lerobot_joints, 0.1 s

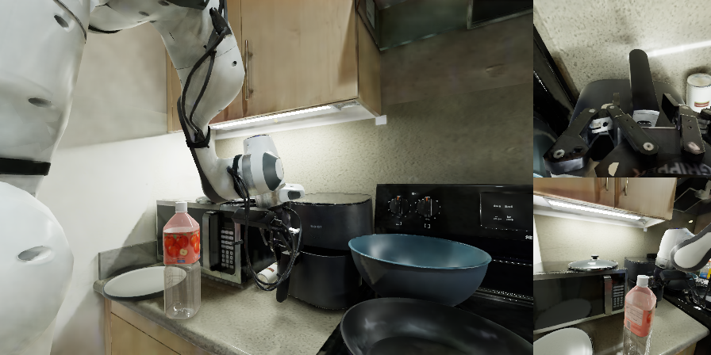R joints -6 10 9 -129 -17 154 35, 605 28 90, 28 -9 -96, 28 96 -1, 59. Camera -39 -291 316, 86 51 0, 51 -86 -1
{"j1.pos": -5.6, "j2.pos": 9.9, "j3.pos": 9.0, "j4.pos": -129.2, "j5.pos": -17.4, "j6.pos": 154.2, "j7.pos": 35.2, "grip.pos": 67}

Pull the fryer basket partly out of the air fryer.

{"j1.pos": -5.4, "j2.pos": 12.8, "j3.pos": 8.6, "j4.pos": -127.1, "j5.pos": -18.2, "j6.pos": 155.8, "j7.pos": 35.8, "grip.pos": 67}
